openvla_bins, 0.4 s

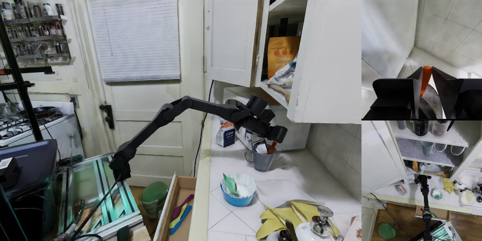R 410 71 762, 86 39 32, 29 13 -95, 16. Camera 510, -4 -93 -36

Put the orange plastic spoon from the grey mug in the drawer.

121 114 123 137 138 112 0
